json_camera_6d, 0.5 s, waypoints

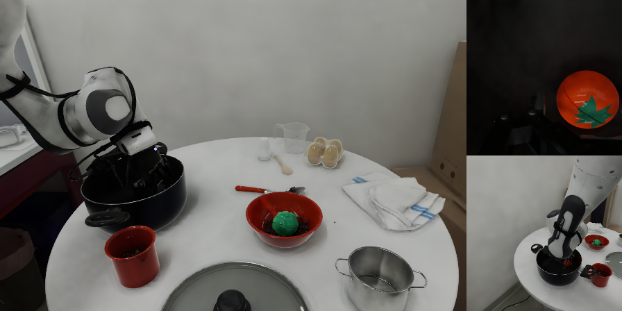R -166 124 742, 33 88 33, 24 -42 87, 78. Camera 453, -7 -90 -44
{"arm": {"position": [-0.166, 0.124, 0.742], "rotation": [-0.914, 0.205, 0.350, 0.241, -0.420, 0.875], "gripper": 0.078}}

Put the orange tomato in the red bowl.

{"arm": {"position": [-0.166, 0.124, 0.747], "rotation": [-0.927, 0.184, 0.327, 0.221, -0.437, 0.872], "gripper": 0.025}}
